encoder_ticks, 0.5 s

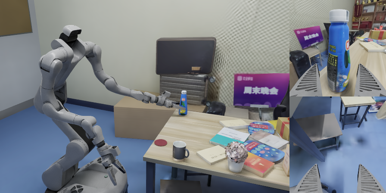R joints -67 -1 1 -102 -1 -55 0, 437 -249 -106, 50 -3 -87, -1 -100 2, 119. L joints 40 10 -27 -57 -5 -1 0, 649 617 78, 82 48 -32, 50 -86 0, 119. Base. Camera 1029 -1460 930, -31 89 -34, 94 33 0
1282,2041,2060,887,2041,1424,2051,119,2508,2158,1738,1395,1995,2033,2050,119,0,0,2048

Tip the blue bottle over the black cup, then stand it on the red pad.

1282,2041,2060,887,2041,1424,2051,119,2450,2184,1740,1491,2001,1997,2044,119,0,0,2048
